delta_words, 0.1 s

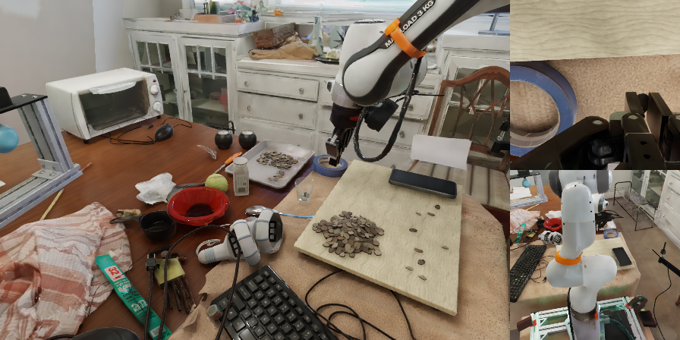R 217 395 719, -5 99 9, -60 4 -80, 12. Camera 501, 0 51 86, 100 0 0

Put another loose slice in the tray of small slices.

R left 56 down 6 away 28 tipaway 1 ccw 1 tipleft 2 close 12
